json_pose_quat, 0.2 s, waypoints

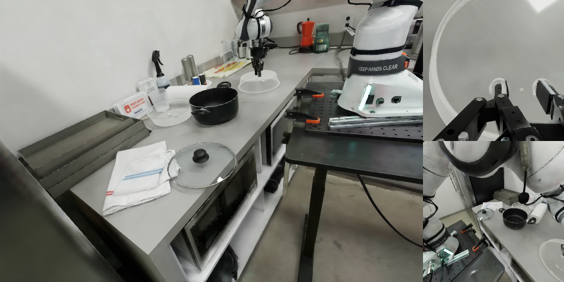R 486 -530 69, 0 -1 -100, -63 78 -1, 39. Camera 113 729 472, 46 -71 -54, -88 -43 -18
{"arm": {"position": [0.486, -0.530, 0.069], "rotation": [0.000, -0.333, 0.943, -0.003], "gripper": 0.039}}

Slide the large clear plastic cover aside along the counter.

{"arm": {"position": [0.451, -0.584, 0.083], "rotation": [0.000, -0.300, 0.954, 0.005], "gripper": 0.003}}
